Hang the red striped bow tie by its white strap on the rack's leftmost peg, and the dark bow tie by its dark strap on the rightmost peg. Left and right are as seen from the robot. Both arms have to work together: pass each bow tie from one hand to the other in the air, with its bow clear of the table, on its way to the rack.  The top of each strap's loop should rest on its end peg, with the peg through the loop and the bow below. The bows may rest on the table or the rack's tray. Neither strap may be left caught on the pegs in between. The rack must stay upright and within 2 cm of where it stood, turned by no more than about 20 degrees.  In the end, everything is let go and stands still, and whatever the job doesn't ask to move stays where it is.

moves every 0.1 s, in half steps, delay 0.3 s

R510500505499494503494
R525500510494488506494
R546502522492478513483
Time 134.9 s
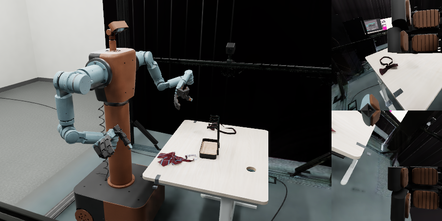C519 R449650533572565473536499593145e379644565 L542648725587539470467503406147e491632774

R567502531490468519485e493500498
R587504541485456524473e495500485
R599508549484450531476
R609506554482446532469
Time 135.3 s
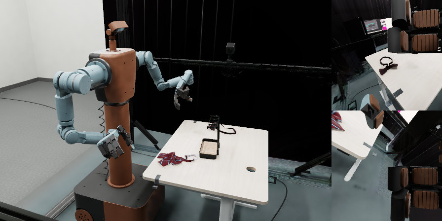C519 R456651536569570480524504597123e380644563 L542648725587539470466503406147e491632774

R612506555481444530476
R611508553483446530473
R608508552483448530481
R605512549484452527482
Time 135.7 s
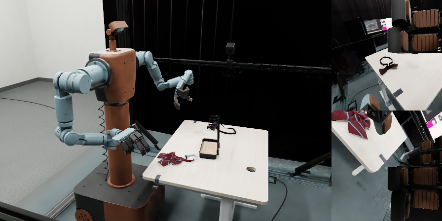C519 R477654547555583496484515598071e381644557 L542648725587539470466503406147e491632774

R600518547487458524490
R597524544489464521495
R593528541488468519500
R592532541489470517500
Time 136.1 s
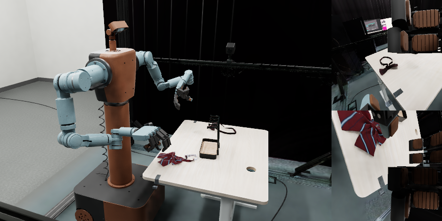C519 R497656558537593504449517585040e389643547 L542648725587539470466503406147e491632774

R591534539491470516500
R590532537489472517500
R589530534488474515500
R574524528491478512500
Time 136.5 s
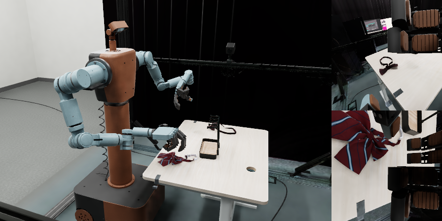C519 R519664570519598505425511565032e405640544 L542648725587539470466503406147e491632774

R560520519491482512500
R540514511494488506500
R524506502494494502500
R511504496
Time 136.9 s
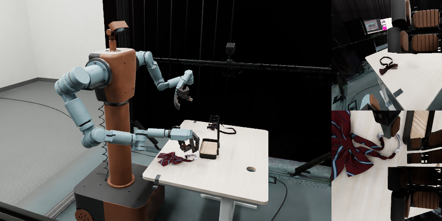C519 R533670578509600503414506551032e419635545 L542648725587539470466503406147e491632774

R505500492
R503502490
R504502492
R502500493
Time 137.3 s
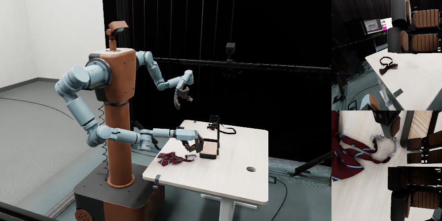C519 R539672581505600501411504545032e425632546 L542648725587539470466503406147e491632774

R501500491
R502502495
hold
hold
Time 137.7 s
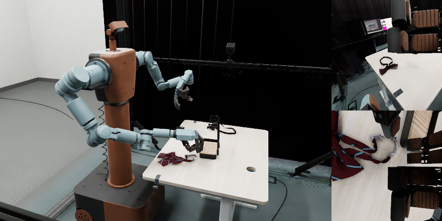C519 R539672581505600501411504545032e425632546 L542648725587539470466503406147e491632774

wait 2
R507508495
R516516492500504500500
R529526485498508501495
R537536484500508500495
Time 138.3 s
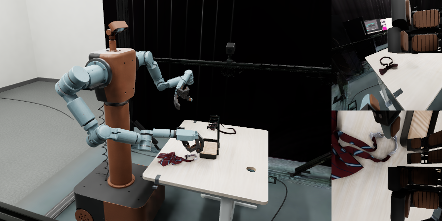C519 R539672580505600500411505546032e425632546 L542648725587539470466503406147e491632774

R529536487
R517532494
R508518497
R504506499
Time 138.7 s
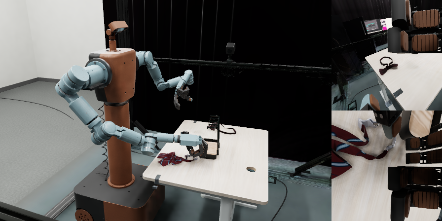C519 R545678577505600502413504549027e431629551 L542648725587539470466503406147e491632774

hold
hold
hold
hold
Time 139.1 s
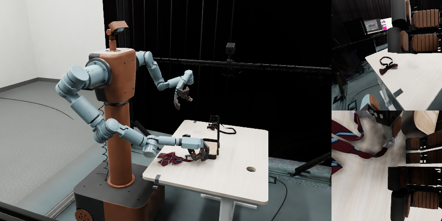C519 R547683577505600500413504550027e434628555 L542648725587539470466503406147e491632774

R500502500
R500504500
R500504500
R500506500
R500506500
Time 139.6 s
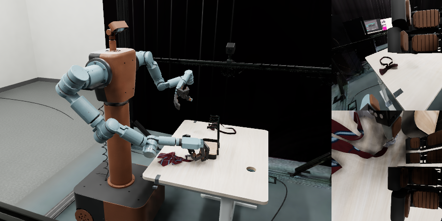C519 R547683577505600500413504550027e434628555 L542648725587539470466503406147e491632774

hold
hold
R500504500
R500506500
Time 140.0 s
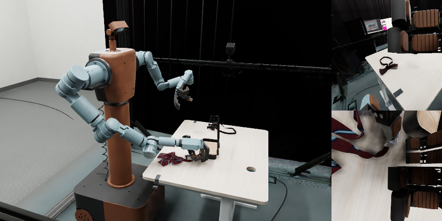C519 R547684577505600500413504550027e434627556 L542648725587539470466503406147e491632774

R500506500
R500504500
R500504500
R500500500
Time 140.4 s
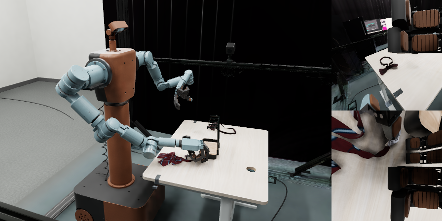C519 R547684577505600500413504550027e434627556 L542648725587539470466503406147e491632774

hold
hold
hold
hold
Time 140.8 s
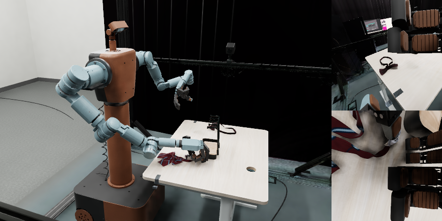C519 R547685577506600500413505550027e435627557 L542648725587539470466503406147e491632774

R500500500500500500488
R499502498500500500488
hold
hold
R500504500
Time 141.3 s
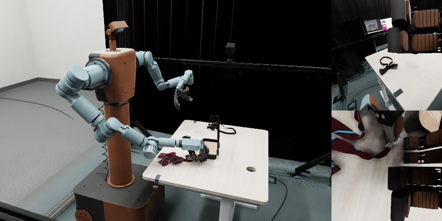C519 R547685577506600500413505549018e435627557 L542648725587539470466503406147e491632774

R500506500
R500504500
R500504500
R500504500
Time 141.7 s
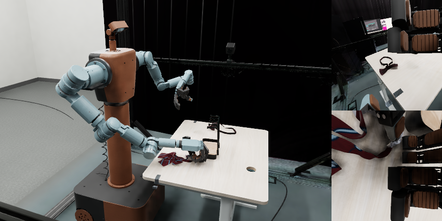C519 R547685576505600500413504550013e435627557 L542648725587539470466503406147e491632774

R500504500
R500500500
R500500500
hold
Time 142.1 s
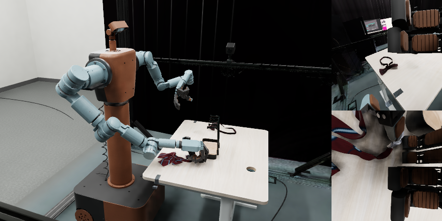C519 R547686576506600500413505550013e435627558 L542648725587539470466503406147e491632774

hold
hold
hold
R500502500500500500493
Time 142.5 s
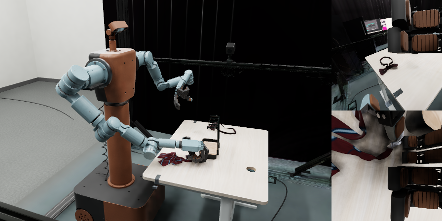C519 R547686577506600501413505550013e435627559 L542648725587539470466503406147e491632774

R500502500500500500493
hold
hold
hold
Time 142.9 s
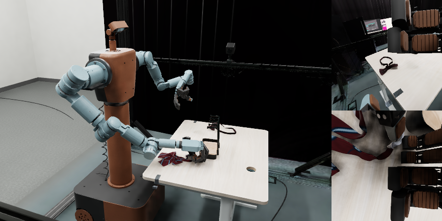C519 R547686576506600501413505550007e435627559 L542648725587539470466503406147e491632774

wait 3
R498496501
R496490499
R489476500 L499498498
R483466500 L498498494499500498500e488488532
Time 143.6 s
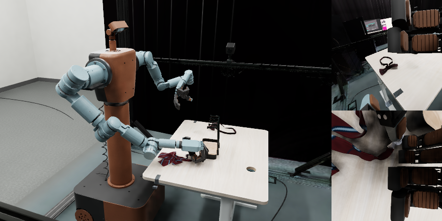C519 R547686576506600500413505550006e435627558 L542648725587539470466503406147e491632775

R477448502 L496488476495500491494e480494533
R471434502 L490484465491502488494
R465422502 L487470441484502480492
R463416503 L484458421482500473494
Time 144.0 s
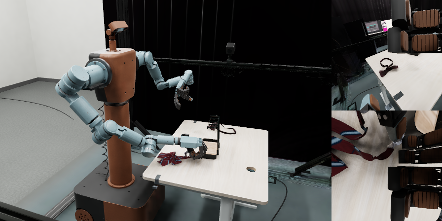C519 R544680577506600498413506549006e431629552 L543647724588536470467502406145e490632776

R467408508504502499500 L479450408478500468490e462534461
R471402515504504499500 L478448399475500466493e461534452
R482398526506508498500 L475450396476500468490
R491396535506510498500 L477448396475502466493
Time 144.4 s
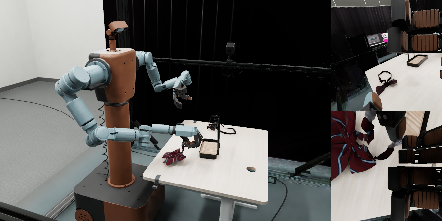C519 R537663577505600498413506550006e423633546 L540640710593517466466497406130e485636772

R504394547503512497500 L477452396478500470493
R513394555502516495500 L475458396482498473495
R519402565501514496500 L473468397487496477500
R524410572501510497500 L471476398493494481500
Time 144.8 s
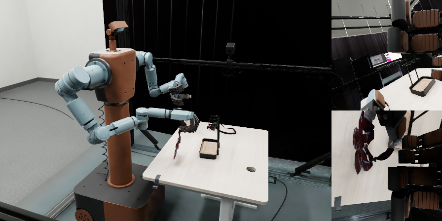C519 R534642581506600498417506556005e424633551 L536629688593487465464489407115e477643760

R528422577 L471482398496492484500
R527432582 L469486398497490486500
R523448570 L469488398499490485500
R522460560e538444533 L469488398500492487500
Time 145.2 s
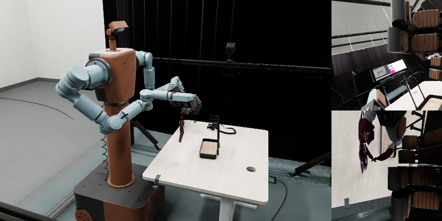C519 R538622594507600498423507563005e437626566 L531623666590468471466489407111e468646745

R514474539e531454514 L469488398498492488500
R508480523 L469488398498490488500
R504492511 L471490408498492490500
R501496504 L475490420499494492500
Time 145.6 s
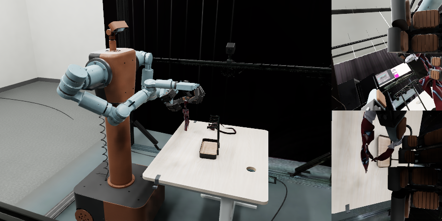C519 R543614607507600499423506563005e445616576 L526621647588459477471492405111e460645733

L483492442500494494500
Re509490490 L488494460
Re510488488 L492498479
L497498492499498498500
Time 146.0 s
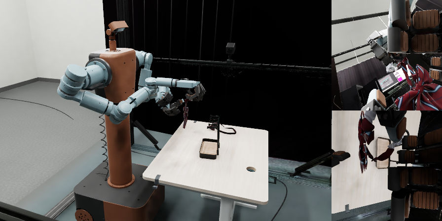C519 R544611610508600498423507563005e447612577 L520619626585451483477494403111e450641720

hold
hold
hold
hold
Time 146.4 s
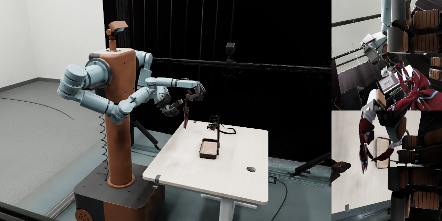C519 R544611610508600498423507563005e448611576 L519619622585450484479494403111e448639718

hold
hold
hold
L508494493
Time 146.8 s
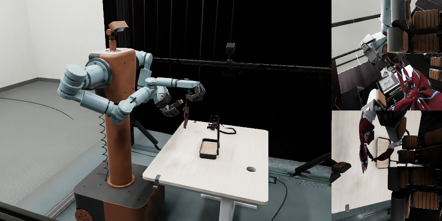C519 R544611610507600498423507563005e448611576 L519619622585449485479494402111e448639718

L517488483499500498500
L527480475499500498511
L532476471501500497511
L530470478501500508500e548486474
L526468489503500520500e552484473
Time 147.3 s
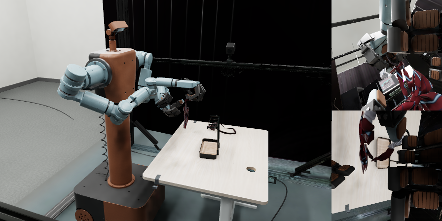C519 R544611610507600498423507563005e448611576 L521618620585449485479494403113e451638715

L523470492505500519483
L520476491503500520483
L514486491500500513478
L509492490499500504484e532498505
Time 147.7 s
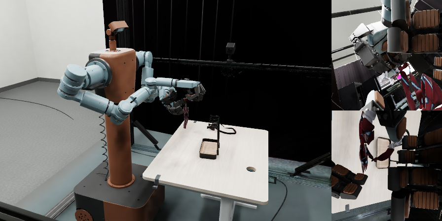C519 R544611610507600498423507563005e448611576 L526614616589457484479494402120e459636710

L504498494501500502494e531506516
L503500497
hold
hold
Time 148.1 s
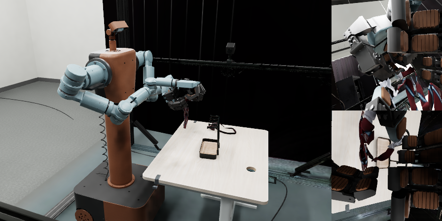C519 R544611610507600498423507563005e448611576 L529609614593466484480492402082e465632706

hold
hold
L500500500500500500461
L500500500500500500461
L500500500500500500495
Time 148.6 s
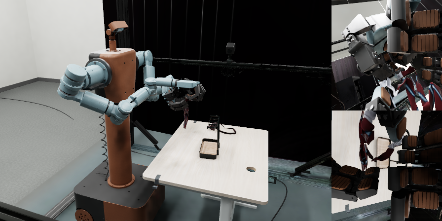C519 R544611610507600498423507563005e448611576 L530610613593466484480493402082e466633707

hold
hold
L500500500500500500506
hold
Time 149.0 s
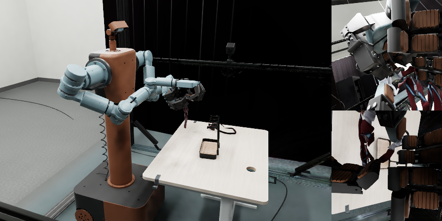C519 R544611610508600499423507563005e448611576 L530610613593466484480493402057e466633707

hold
hold
hold
R500502500500502500513
R500500500500502500513
R500500500500500500507
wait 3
R500500500500500500515
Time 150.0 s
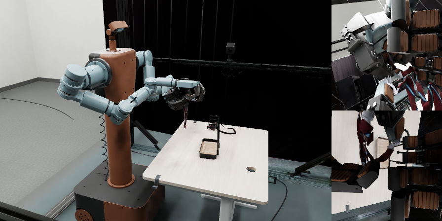C519 R544611610508600498423507564013e448611576 L530610613593467484480493402057e466633707

R500498500500500500515
R500490500500500500515
R498482501500500500510 Le515504512
R494474494500500500510 Le518506515
R491468486500500500507
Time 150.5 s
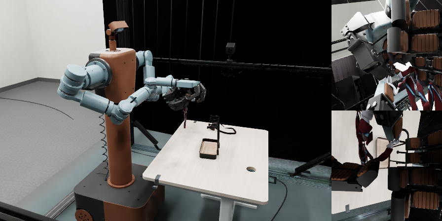C519 R544611610508600498423507564026e448611576 L530610614593467484480493402056e467633707

R480470469502500499516e507498468 L504504505
R470474453502500499514e501508455 L510510509502502499500
R464484443506498498524 L519520518506502498500
R459494440512496498519 L529528526508502497500
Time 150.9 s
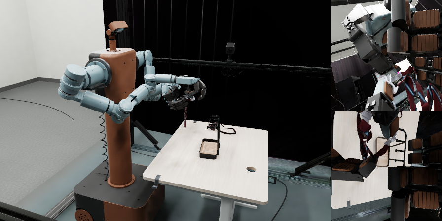C519 R542606608507600498423507564041e449610574 L530609614592466483480493402055e468633708

R465502457526490497518 L538536535511504496500
R474502480540482494511 L547544541513504495500
R481502505556476495507 L552546538512504493500
R485500524566474495500 L553548534512504493500
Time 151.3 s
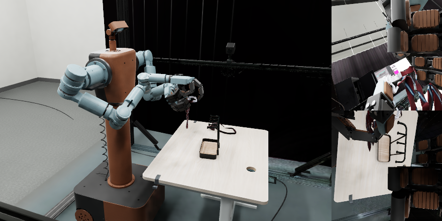C519 R534602597509599506421504562069e446615564 L534614618591465480478498403055e472635712

R481492530571472497500 L551546524511504496500
R477486530572472499500 L551544518509502497500
R470478524573474503500 L543536512508502497500
R466472519575472507500 L533528509508502499500
